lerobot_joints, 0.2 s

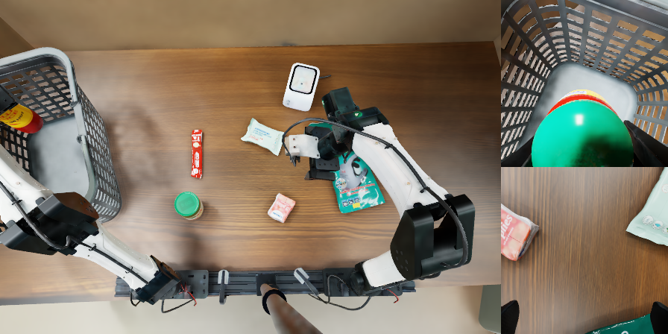R joints 14 98 73 -59 -19 -77, 307 -115 127, 2 35 -94, 100 3 3, 93. L joints 41 121 141 -77 1 -1, 377 580 313, 43 35 -83, 66 -75 2, 46. Camera 37 37 912, 31 0 -95, -1 -100 0
{"right_j1.pos": 14.1, "right_j2.pos": 97.9, "right_j3.pos": 72.8, "right_j4.pos": -58.8, "right_j5.pos": -19.5, "right_j6.pos": -76.6, "right_grip.pos": 91, "left_j1.pos": 41.2, "left_j2.pos": 120.8, "left_j3.pos": 140.8, "left_j4.pos": -76.6, "left_j5.pos": 0.7, "left_j6.pos": -1.2, "left_grip.pos": 45}

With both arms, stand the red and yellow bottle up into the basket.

{"right_j1.pos": 14.3, "right_j2.pos": 100.7, "right_j3.pos": 74.3, "right_j4.pos": -60.5, "right_j5.pos": -15.7, "right_j6.pos": -79.8, "right_grip.pos": 92, "left_j1.pos": 41.9, "left_j2.pos": 126.7, "left_j3.pos": 140.8, "left_j4.pos": -77.5, "left_j5.pos": -0.7, "left_j6.pos": -2.4, "left_grip.pos": 35}
